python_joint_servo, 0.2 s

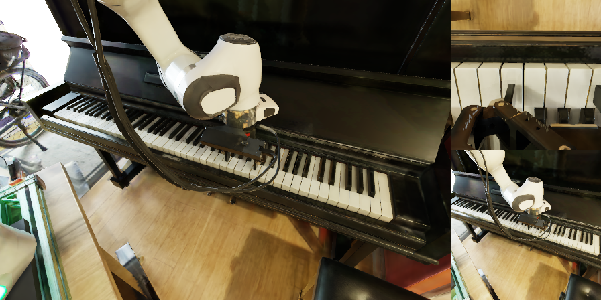R joints -12 34 1 -122 0 158 -36, 554 -117 8, 1 -1 -100, -41 91 -1, 84. Camera 268 -412 476, 43 56 -71, 75 -65 -5
arm.servo_j([-0.217, 0.591, 0.015, -2.133, 0.002, 2.759, -0.635])
arm.gripper.move(0.084)

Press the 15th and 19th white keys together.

arm.servo_j([-0.169, 0.443, 0.018, -2.246, 0.002, 2.707, -0.583])
arm.gripper.move(0.044)
